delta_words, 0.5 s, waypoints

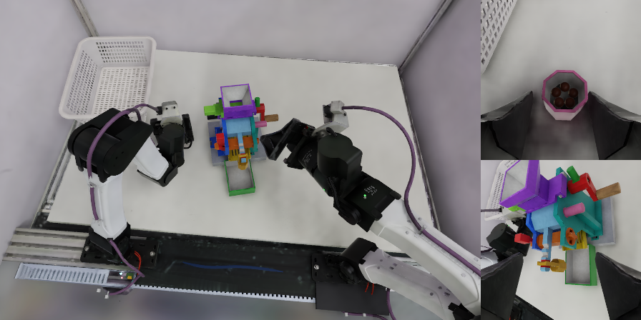R 102 600 363, -41 31 86, 78 60 16, 85. L -204 811 548, -17 25 95, 98 -1 18, 63. Camera 829, 1 89 46, 100 -1 0

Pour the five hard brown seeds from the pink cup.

R right 0 open 1 L right 2 down 1 away 3 tipnear 1 cw 2 tipleft 1 open 1
